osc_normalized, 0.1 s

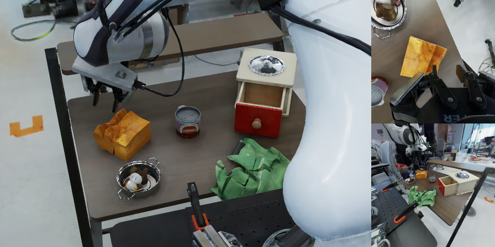R 646 289 119, 10 21 -97, 43 87 23, 46. Camera -364 319 898, 74 -17 -65, -22 -98 0

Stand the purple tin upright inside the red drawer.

[-0.004, -0.142, 0.006, -0.033, 0.015, 0.002, -0.95]
